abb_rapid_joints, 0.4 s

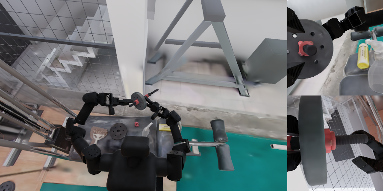R joints -27 -24 20 -77 30 -42 24, 578 -9 294, 52 86 1, 29 -19 94, 31. L joints -61 50 -42 -87 -22 -57 -45, 503 87 346, 30 -82 -49, 13 55 -83, 62. Camera -102 -47 1400, 55 2 -84, 6 -100 2
T_ROB_R: MoveAbsJ [-26.8,-24.4,20.2,-76.9,29.8,-41.9,24.4], vmax, fine, tool0;
T_ROB_R: g_MoveTo 31.0;
T_ROB_L: MoveAbsJ [-61.2,49.7,-41.8,-86.8,-22.1,-56.6,-45.5], vmax, fine, tool0;
T_ROB_L: g_MoveTo 61.5;

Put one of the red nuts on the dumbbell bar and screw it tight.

T_ROB_R: MoveAbsJ [-13.8,-31.4,11.3,-90.2,29.9,-37.6,21.5], vmax, fine, tool0;
T_ROB_R: g_MoveTo 19.4;
T_ROB_L: MoveAbsJ [-57.2,63.0,-36.6,-95.6,-11.8,-58.4,-47.6], vmax, fine, tool0;
